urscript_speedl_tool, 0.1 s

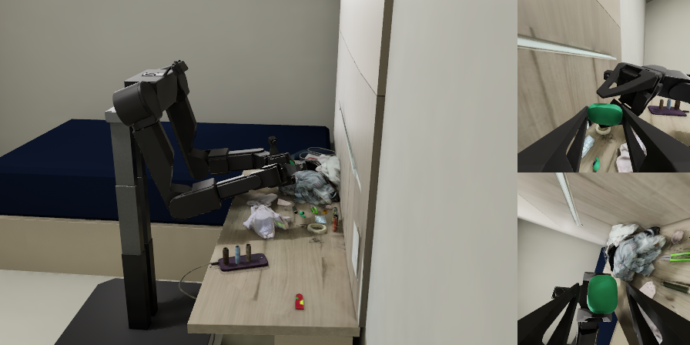R 115 629 1785, 43 11 89, 27 93 -25, 67. L 107 628 1802, 45 -21 -87, -88 8 -47, 48. Camera 824, 0 34 94, 100 0 0

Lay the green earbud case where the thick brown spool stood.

speedl(in_tool([0.006, 0.008, -0.005, 0.00, 0.00, 0.00]), a=5) # right
rq_move(82) # right
speedl(in_tool([0.000, 0.000, 0.000, 0.00, 0.00, 0.00]), a=5) # left
rq_move(165) # left
